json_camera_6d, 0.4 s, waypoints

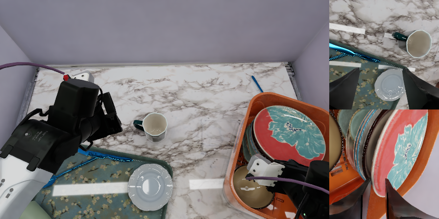R 340 154 591, 2 -34 94, 26 -91 -33, 22. L -162 40 584, 4 -21 98, 95 -29 -10, 70. Camera 772, 0 -45 -89
{"right": {"position": [0.340, 0.154, 0.591], "rotation": [-0.966, -0.250, -0.070, 0.259, -0.906, -0.335], "gripper": 0.022}, "left": {"position": [-0.162, 0.040, 0.584], "rotation": [-0.303, -0.934, -0.189, 0.952, -0.289, -0.098], "gripper": 0.070}}

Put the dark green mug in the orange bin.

{"right": {"position": [0.331, 0.170, 0.576], "rotation": [-0.957, -0.285, -0.046, 0.288, -0.925, -0.247], "gripper": 0.021}, "left": {"position": [-0.207, 0.070, 0.574], "rotation": [-0.264, -0.955, -0.137, 0.962, -0.251, -0.105], "gripper": 0.071}}
